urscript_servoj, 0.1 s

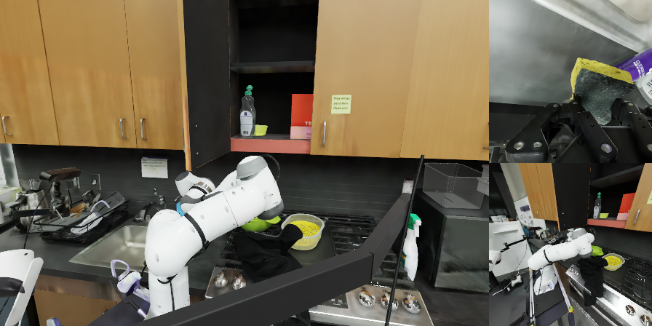R joints 134 -68 -98 -130 -106 108 139, 529 264 234, 42 -4 -90, 70 65 30, 42. Camera -487 -521 861, 85 48 -22, 49 -87 0
servoj([2.3392, -1.1930, -1.7146, -2.2631, -1.8475, 1.8931, 2.4246])
rq_move(135)

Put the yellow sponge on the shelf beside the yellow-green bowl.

servoj([1.9876, -1.2088, -1.6569, -2.4803, -1.9264, 2.1527, 2.2174])
rq_move(246)
